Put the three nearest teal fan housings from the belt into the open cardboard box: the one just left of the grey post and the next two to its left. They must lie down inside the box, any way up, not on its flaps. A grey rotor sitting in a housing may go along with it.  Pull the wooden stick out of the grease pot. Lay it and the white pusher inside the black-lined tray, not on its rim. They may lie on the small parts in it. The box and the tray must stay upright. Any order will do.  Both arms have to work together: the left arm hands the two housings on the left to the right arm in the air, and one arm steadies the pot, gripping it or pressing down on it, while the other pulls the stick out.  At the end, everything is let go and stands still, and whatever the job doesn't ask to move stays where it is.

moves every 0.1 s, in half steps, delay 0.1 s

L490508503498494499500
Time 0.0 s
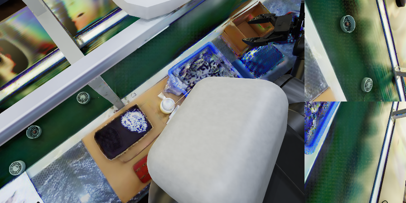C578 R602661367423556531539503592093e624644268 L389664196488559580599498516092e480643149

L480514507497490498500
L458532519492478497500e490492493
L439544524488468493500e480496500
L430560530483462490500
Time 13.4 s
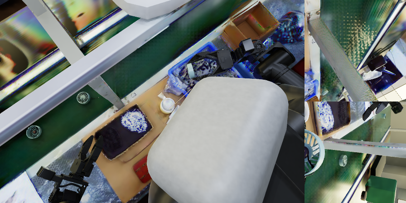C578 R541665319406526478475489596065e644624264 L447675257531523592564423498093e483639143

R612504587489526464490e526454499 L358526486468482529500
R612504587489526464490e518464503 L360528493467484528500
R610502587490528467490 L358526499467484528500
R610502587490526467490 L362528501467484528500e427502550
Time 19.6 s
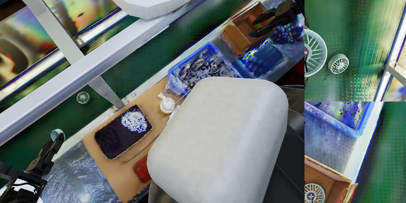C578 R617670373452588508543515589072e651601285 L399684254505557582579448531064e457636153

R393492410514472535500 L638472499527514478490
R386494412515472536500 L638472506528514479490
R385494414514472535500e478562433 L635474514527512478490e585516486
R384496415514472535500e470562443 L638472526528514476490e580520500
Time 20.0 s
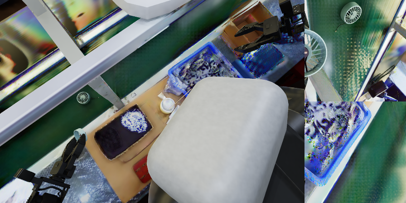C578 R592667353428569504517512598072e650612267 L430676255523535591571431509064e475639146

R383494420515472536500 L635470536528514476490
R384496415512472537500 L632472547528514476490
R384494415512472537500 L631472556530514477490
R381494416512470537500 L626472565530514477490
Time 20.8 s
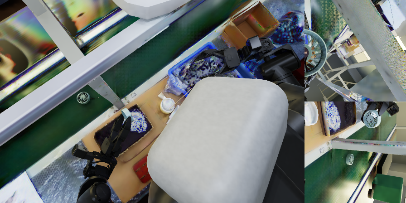C578 R548665321407531480476490597072e637632255 L478665275543490590546417469064e497647154

R381494418514470535500 L586482552518512483490
R384494418514470535500 L555488536513508490490
R386492419512472537500 L536490525508506493490e483506512
R403494432510476530500e445534536 L516496512e471500496
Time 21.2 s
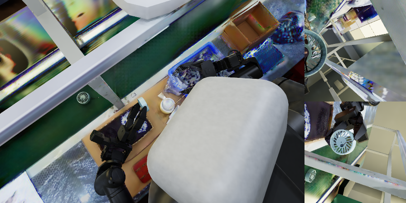C578 R522663302408507461460469587072e622645257 L495661286547473584534418454064e498650160

R418494443508480523500e460524543 L508504503
R448498463506486515500
R464498475503492510500
R483500490502496504500 Le479496492
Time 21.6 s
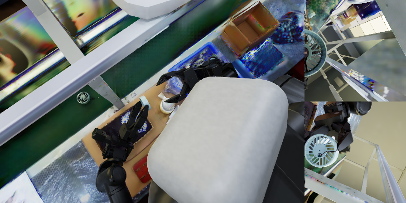C578 R509662293413496450456459580072e613650262 L496661287548472583533418453064e495650159

R492500494e503498512 Le479496492
Re509496512 L503502500
hold
hold
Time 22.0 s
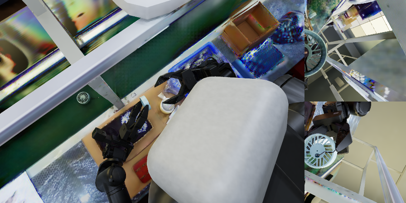C578 R507662292414495449455458579072e612650264 L496661287548472583533418453064e493650159

hold
hold
hold
hold
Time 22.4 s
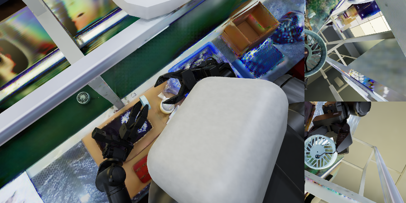C578 R507662292414495449455458579072e612650264 L496661287548472583533418453064e493650159

hold
hold
R489498494500500500520
R478498486500500500520
R464498475500500500517
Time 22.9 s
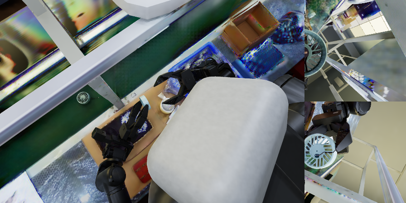C578 R506662291414495449456458579080e612650264 L496661287548472583533418453064e493650158

R456496469500500500507e495502504
R454494468e498500509
R460498467
R468498476
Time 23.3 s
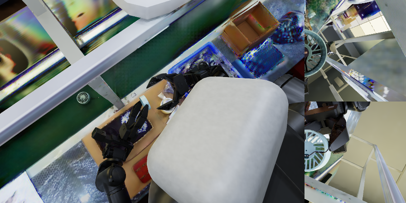C578 R497662286414495450456458579093e611651263 L496661287548472583533418453064e493650158

R475498484
R486500492e504498515
R495500496e510496517
hold
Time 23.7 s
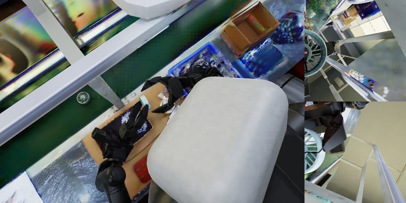C578 R493661283414495449456458579093e609651264 L496661287548472583533418453064e493650158

hold
hold
hold
R500500500500500500462
R500500500500500500462
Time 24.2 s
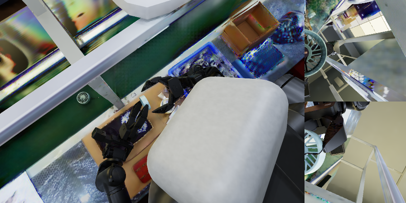C578 R493661283414495449456458579090e610651265 L496661287548472583533418453064e492650158

R500500500500500500467
R500500500500500500483
R500500500500500500490
R500500500500500500490
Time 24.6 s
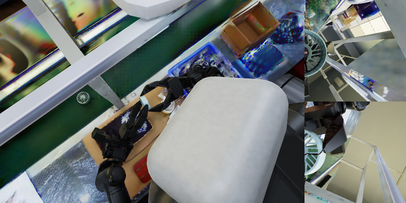C578 R493661283414495449456458579065e610651265 L496661287548472583533418453064e492650158

R500500500500500500490
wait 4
L501502498500500500529
L501502498500500500529
L500502500500500500524
L500500500500500500511
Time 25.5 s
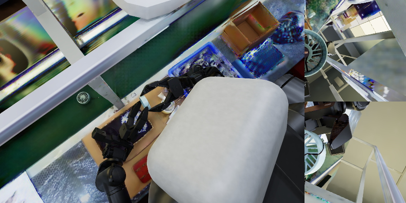C578 R493661283414495449456458579065e610651265 L496661287548472583533418453086e492650158

hold
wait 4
L498500499
R512500507 L491506486
R526502515e523490520 L483510472
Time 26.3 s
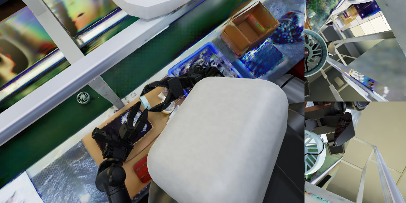C578 R493661283414495449456458579065e611651265 L496660286548471583533418453093e492649158

R557506538501504496490e544478521 L456524442496498505500e471474456
R580510550500506490490 L433532420493496510500e462464441
R600510567501516478490 L401540418476494525500
R607510578501524468490 L381536428467492538500
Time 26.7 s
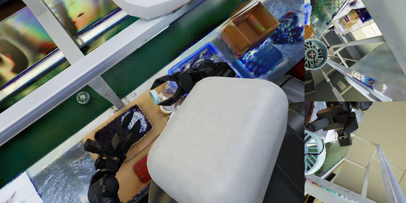C578 R505662291412499452457460581065e620646267 L486665275548478585538418457093e486644150

R613508580502528464490 L370528443465490546500
R613508580502528461490e582424467 L372528454462490547500
R613508580502528461490e568428463 L377530480461490548500
R614506581503530462490 L382532501461490548500e442486507
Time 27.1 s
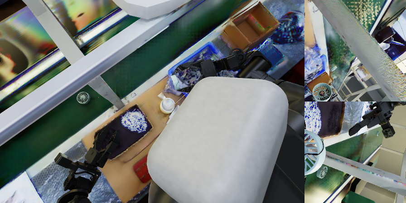C578 R527664308407523470464470588065e638631264 L462673264543516589564426482093e474634141

R614506581502530461490 L390536530464492548500e436506535
R614506581502530461490 L392534551467492548500
R613504582502530461490 L400538573465492546500
R612504581502530461490 L406542585465492546500
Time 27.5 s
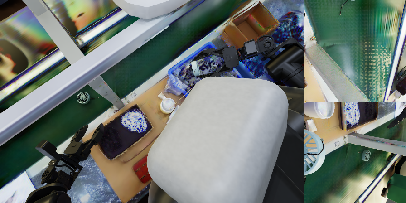C578 R550666325413548490477478595065e647619258 L439683270525553581586450506093e461634148

R610504583503528462490e514470491 L411542596465494546500
R612504584504528461490e510478500 L413542600465494544500
R612502584503530462490 L430532590472494537500
R612502581503528462490 L446528579477496530500
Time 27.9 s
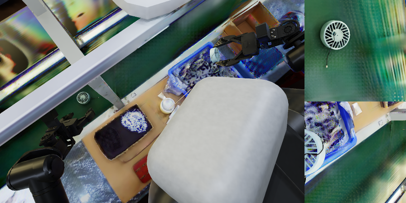C578 R573667342429570507492482598065e651612258 L419693286498577564597484521093e447638172

R612502581502528461490 L468522553484498518500
R610504583502530461490 L482510537492498511500
R609504584503528460490 L488506516495498506500
R609504584502528461490 L500502507
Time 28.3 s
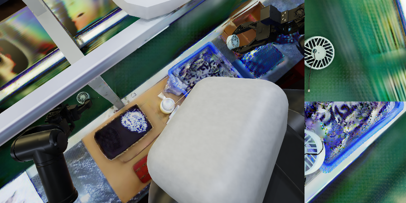C578 R596669359454586521508481598065e653605265 L412697295487582556597500524093e444639187

R607504588502528461490e500480567
R607508588502528461490e495480574 Le486488495
R598508586502528464490 Le485486494
R598510586502528464490 L492500497
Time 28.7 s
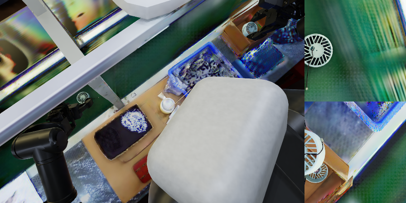C578 R618670377485595528523476594065e653600279 L413697296487582556597500524093e443639188

R582510571500522470490
R567510558499518474490
R546506539500512483490
R529504524501508488490
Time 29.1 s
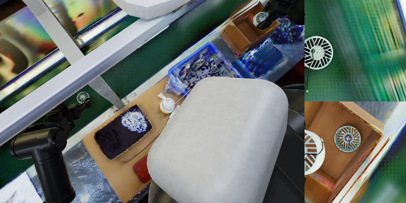C578 R633672390508595529531470590065e650595293 L412697296486582556597500524093e442638187

R517502510499504494490
R505500504 Le489490494
Le491490496
hold
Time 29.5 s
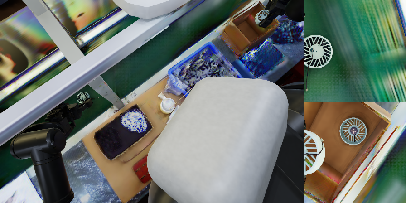C578 R636672392512595528532469590065e649594296 L412697296486582556597500524093e441637187

hold
L503500502
L503500502
hold
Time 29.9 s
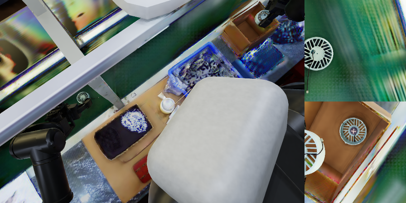C578 R636672392512595528532469590065e649594296 L412697296486582556597500524093e441637187

hold
hold
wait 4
R500514507 L499510504
R499526514 L499522512
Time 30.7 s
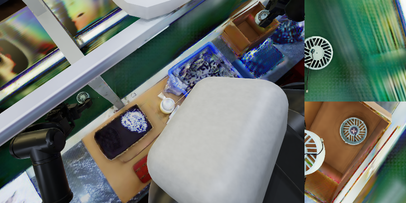C578 R636672393512595529532469589065e648594297 L412697296486582556597500524093e441637187

R497558528 L498546523
R494582541 L498564536
R502594537 L500566530
R510594533 L503556522
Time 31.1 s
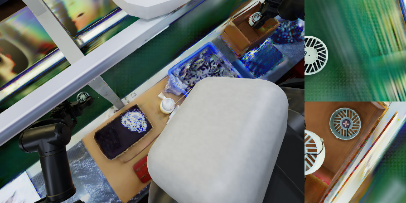C578 R635685399511595529532469589065e644593305 L410706301486582556597500524093e441637191

R518584523 L502538514
R520566510 L503528512
R521536508 L502514507
R525534506498500493490 L505504504
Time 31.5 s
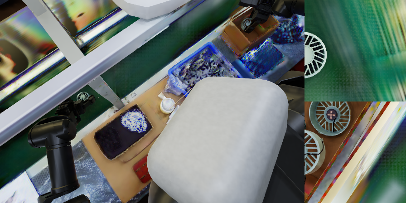C578 R635700404510595529533469589065e633586318 L409714304486582555597500524093e442638194

R520544507 L505500504
R517544500 L505500504
R517536498 L505500504
R510518500 L503500502
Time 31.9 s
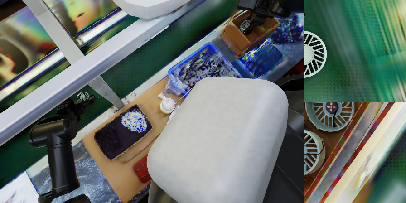C578 R637706406512595529532469589065e624584326 L410714304486582555597500524093e442638195

R504506501
hold
hold
hold
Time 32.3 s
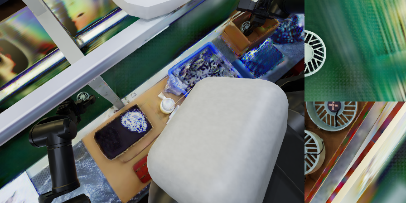C578 R639708406513595528532469590065e622586327 L410714304486582556597500524093e443638195

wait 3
R500500500502500501514 L500500500500500500461
R500500500502500501507 L500500500500500500461
R501500498500500500505 L500500500500500500466
L500500500500500500482
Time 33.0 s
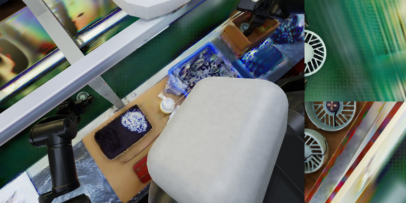C578 R639708406512595529532469589071e623586327 L410714304486582556597500524071e443638195

L500500500500500500490
L500500500500500500490
L500500500500500500490
R498486493 L502486494504502495490
R494470491 L503472490506502492490
R498446486 L506440469514502485490
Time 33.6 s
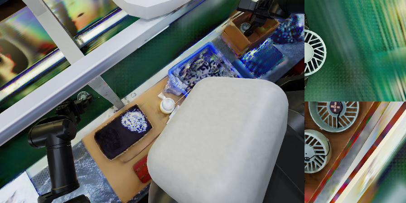C578 R639707405513595528532469590072e625585325 L411712304489581557597497523064e442638193

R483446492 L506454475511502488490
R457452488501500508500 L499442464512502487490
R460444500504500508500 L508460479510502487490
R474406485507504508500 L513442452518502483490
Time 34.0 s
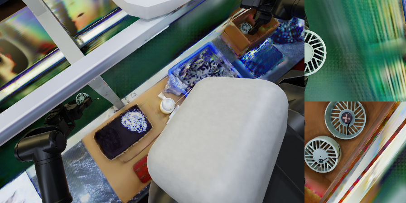C578 R638697401514595527530470590072e638589313 L414702299499577564597485520064e440635183

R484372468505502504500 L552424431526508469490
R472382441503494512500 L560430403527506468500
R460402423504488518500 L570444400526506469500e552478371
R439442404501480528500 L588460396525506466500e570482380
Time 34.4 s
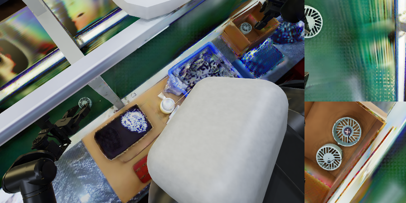C578 R633676392508596528531471591072e647596297 L425687286517561577592462510054e442631164

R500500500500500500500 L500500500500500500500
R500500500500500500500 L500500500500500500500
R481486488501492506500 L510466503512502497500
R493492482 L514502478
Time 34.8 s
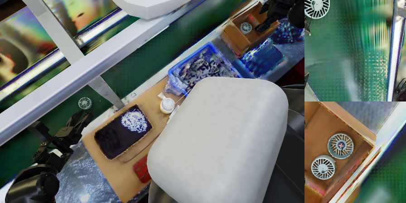C578 R628672386500596529527472592072e651598289 L431683281523554581588454505053e447629156

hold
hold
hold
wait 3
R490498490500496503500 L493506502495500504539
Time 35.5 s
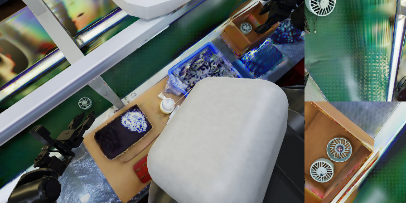C578 R628671385498596529527473592072e652598286 L432683279524553581588453505053e447629154

R481496478500494507500 L487512508491498508539
R456492449498488519500 L471520518483496520531
R434488428500480527500 L461532526474494531514
R414490415499474534500 L454532538472494537500
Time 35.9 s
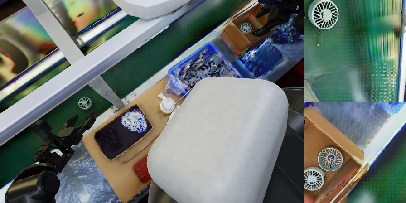C578 R621670378488595528522475594072e653601280 L426688281515564575592464513091e445630158

R403490412498472539500 L456536542470494537500
R398490416498472539500 L461530538473494532500
R397492420500474537500 L471522536478496526500
R410496433499478532500e483542452 L481516526485498516500
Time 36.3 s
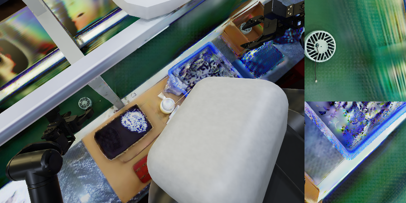C578 R601668360458588522508479598072e653607264 L416695286492580560597492523093e441633172

R426498445498482526500e482538467 L493508520493500510500
R448496466500488520500 L496504509
R467498478499492512500 L502502504
R486500489498496506500
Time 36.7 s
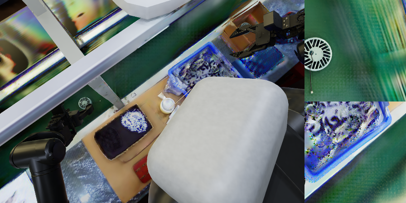C578 R588667351442580516500481598072e650613258 L414697289486582556597500524093e440635179

R492500497
hold
hold
hold
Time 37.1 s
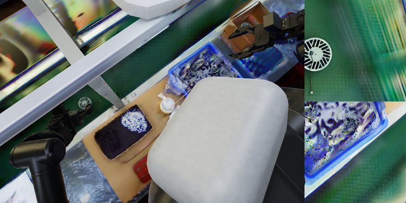C578 R587667350441579515499481598072e650614257 L414697289486582556597500524093e440635179

L500512507
L499522512
L500546520
L498564529
L502566524
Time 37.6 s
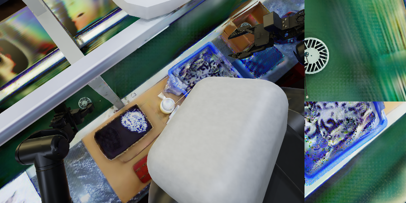C578 R587667350440579515499481598072e650614258 L413703292486582556597500524093e441636181

L502556521
L499540514
L502528511
L501512506
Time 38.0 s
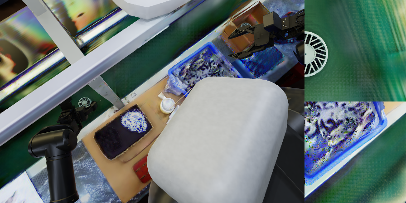C578 R587667350440579515499481598072e650614258 L413713296486582556597500524093e443638186

L500502503
hold
hold
L500498503500500500461
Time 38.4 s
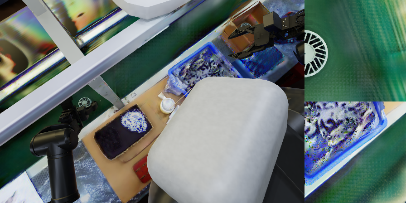C578 R587667350440579515499481598072e650614258 L413714296487582555597500524093e443638186

L500500500500500500461
L500500500500500500466
L500502500500500500482
L501502498500500500491
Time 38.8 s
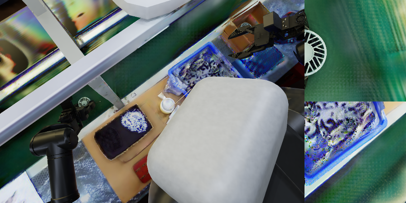C578 R587667350440579515499481598072e650614258 L413714297486582556597500524063e443638187

L501502498500500500491
L501502498498500499491
L502488494502500497490
L504476488506500492490
R487498490501496506500 L506442475515504484490
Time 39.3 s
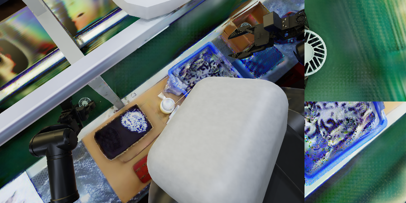C578 R587667350440579515499481598072e650614257 L414713296488582556597498523063e442638184

R474498481501494508500 L509414464521504476490
R446498459498486519500 L520400443526504472490
R419496442500478527500 L539400432530506467490
R401498428499474534500 L558420416530508467490
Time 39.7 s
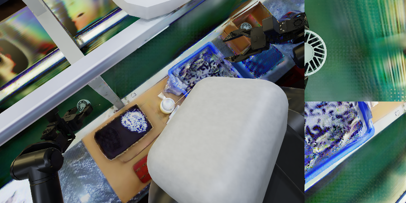C578 R578666344432573510493481598072e648616256 L420696288507572570595474517063e442632169

R390496420498472539500 L569436412528506469490e549464382
R386496415497470540500 L587450410525506466490e568476393
R386496415497470540500e460556497 L591450418526506465490
R387496418497470540500e452564504 L603450440530506463490
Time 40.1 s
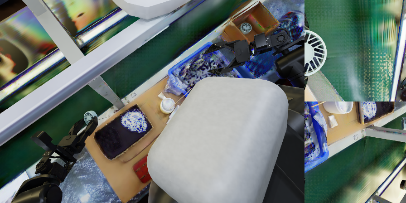C578 R556665328415551493478477595072e643624254 L437682272527551582586449503063e451625147

R383494420499470542500 L611452458532506461490
R384494418497468540500 L620454490534508458490
R384494415497468540500 L621456516534508458490
R386492419497470540500 L620460540531508458490
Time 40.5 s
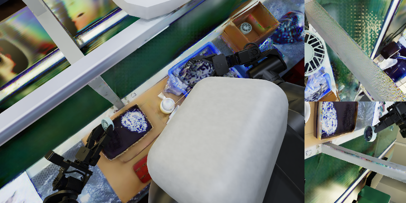C578 R533664311407525472465469588072e633636256 L460672266542521588568429484063e465627138

R387492420497470540500 L617462558530506463490e564570541
R405492434498474533500 L610464567529506464490e566576555
R418494446497480528500 L604466571529506464490
R446494465498488519500 L584472561525506474490
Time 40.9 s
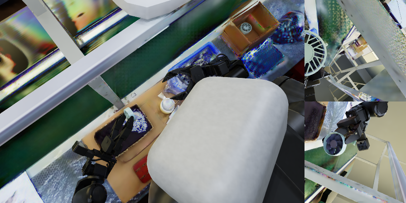C578 R513663296411502454457461581072e618647261 L483665277548490587547419465063e477639145

R464496478499492512500 L572476551520506477490
R484498491501496506500e499500522 L546482535514502485490
R492498497e512494521 L529488524509502492490
L512494511
